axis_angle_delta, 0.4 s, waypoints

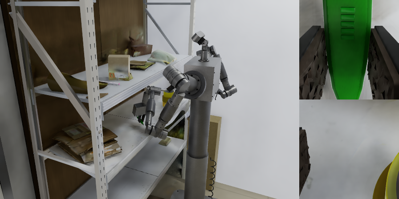R 319 -435 175, 66 47 -58, 47 -87 -17, 52. L 390 13 60, 29 -24 -93, -61 -79 1, 20. Camera -350 1654 881, 35 -87 -34, -93 -38 0

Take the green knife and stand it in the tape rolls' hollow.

right position: 0.1 -0.2 0.1; rotation: 0.82 0.57 -0.06 0.2; gripper: 5.2
left position: 0.0 -0.7 1.6; rotation: -0.59 -0.81 0.05 10.9; gripper: 1.5
